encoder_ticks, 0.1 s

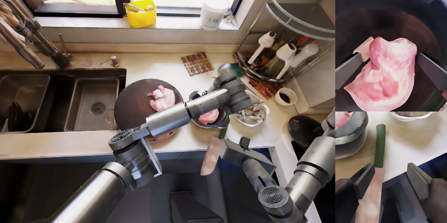R joints -21 100 -10 -115 -131 -123 -36, 348 -134 82, 53 -24 -81, -41 -91 0, 44. L joints -138 -113 155 -64 -26 92 -102, 535 -44 62, 21 -12 -97, 51 -83 22, 77. Camera 249 172 654, 40 -6 -92, -4 -100 5
1811,3184,1930,738,558,647,1644,44,476,761,3816,1316,1750,3099,883,77

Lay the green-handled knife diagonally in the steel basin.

1811,3184,1930,738,558,647,1644,44,457,767,3792,1283,1731,3122,887,72
